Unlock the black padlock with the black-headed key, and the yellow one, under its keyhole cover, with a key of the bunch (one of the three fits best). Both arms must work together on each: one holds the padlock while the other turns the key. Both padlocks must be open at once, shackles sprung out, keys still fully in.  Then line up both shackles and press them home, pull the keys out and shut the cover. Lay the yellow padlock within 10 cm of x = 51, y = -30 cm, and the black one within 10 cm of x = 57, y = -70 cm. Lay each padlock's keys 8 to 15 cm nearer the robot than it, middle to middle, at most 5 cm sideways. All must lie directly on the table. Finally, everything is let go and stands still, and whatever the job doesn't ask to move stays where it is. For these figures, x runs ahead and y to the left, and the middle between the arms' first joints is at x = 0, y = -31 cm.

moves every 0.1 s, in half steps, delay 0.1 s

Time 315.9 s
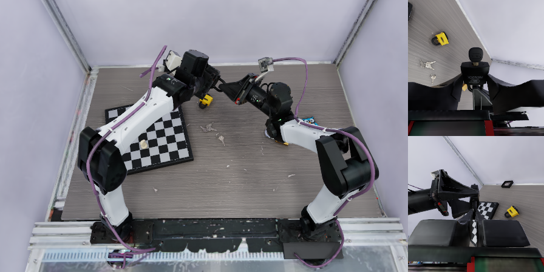C560 R511672400426491567548563561008 L504674406519557580550425542053

R495484505506502499493 L526508479493514497490
R495484505506502499493 L526506481494512497490
R495486505 L524506482494512497490
R497486506 L517504487494510497490
R497488506 L512504492496508497490
R497490506 L509502494496506497490
R497490504504502499493 L507502497496504497490
R499492504 L502500500
R499492504 L497500504498502498490
R499492504 L497500504
R499492504 L495500505
R499492504 L497500506
R499492504 L495500505
R499492504 L497500506
R499492504 L497500506
R499492504 L497500506
R499492504 L497500504
R499492504 L497500504
R499494504 L495500503
R499494504 L497500504
R499494504 L495500503
R499492504 L495500503
R499494504 L495500503
R500494502 L495500503
R500494502502502498528 L495500505498500500490
R499494504502502498528 L495500505
R500494502502502498524 L493498507
R502506498 L474494521504490503490
R507508497 L476494520506490503490
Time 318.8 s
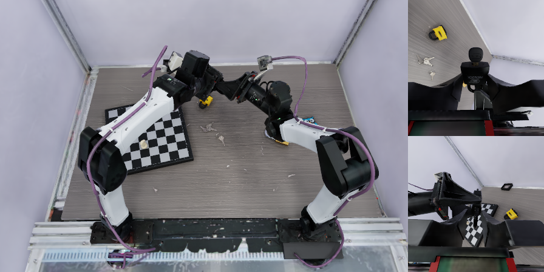C560 R511671401426490567549560563035 L506675404524559577551425542053

R509508496 L476494520506490503490
R519510485 L478494520506490503490
R531512475 L478494518506490503490
R546516460494500501500 L481494517505492505490
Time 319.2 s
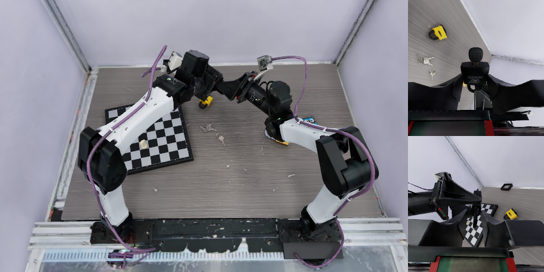C560 R511671401426490567549560563035 L506675404525559577551425542053

R556518443494498501500 L483494515505492505490
R554522441492494500500 L477500514506500511490
R542526441490488500500 L471506513507506518490
R521536443485480501500 L464516507507518528490
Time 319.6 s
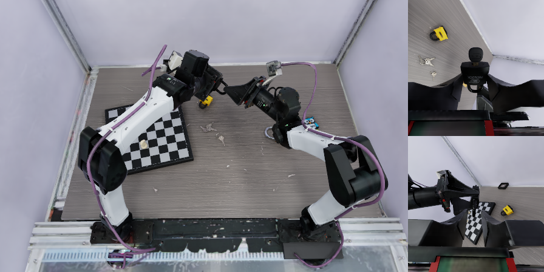C560 R518671396428490569551559562035 L505675405523560577554426541053

R509548443480476500500 L463524501507530536490
R505552444476474499500 L465534489506542544490
R503550442474474499500 L467542481505550550490
R505550442474474499500 L467550471506558556490
